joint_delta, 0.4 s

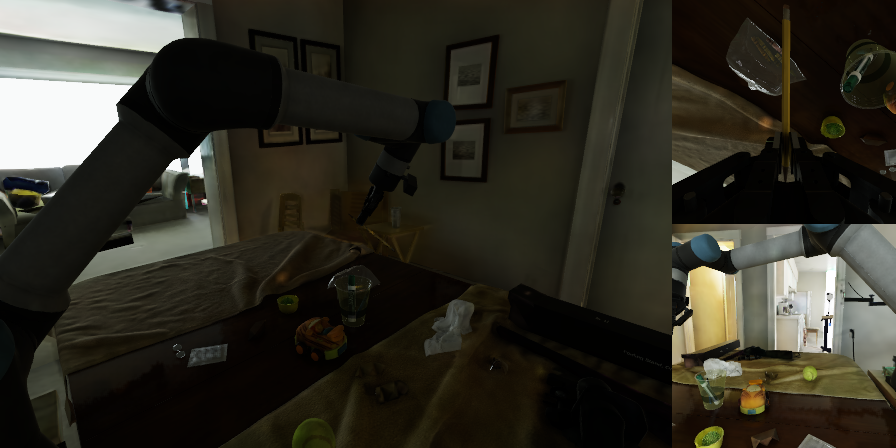R joints -187 -47 54 -83 -64 40, 748 155 257, -16 46 -88, -78 -60 -17, 7. Camera 121 -455 477, 63 73 -26, 75 -66 -2

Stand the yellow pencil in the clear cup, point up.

R394423705611724511493
